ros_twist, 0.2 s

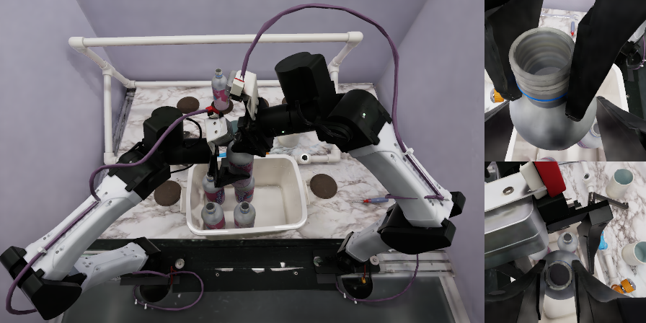R 195 31 404, 16 86 -47, 98 -19 -1, 26. L 193 16 332, 13 -97 -19, -99 -14 0, 85. Camera -112 25 855, 49 -1 -87, -2 -100 0

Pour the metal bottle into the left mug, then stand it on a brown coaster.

right_twist: {linear: {x: 0.000, y: 0.000, z: 0.000}, angular: {x: 0.00, y: 0.00, z: 0.00}}
right_gripper: {position: 0.019}
left_twist: {linear: {x: 0.000, y: 0.001, z: -0.002}, angular: {x: -0.01, y: 0.02, z: 0.00}}
left_gripper: {position: 0.084}
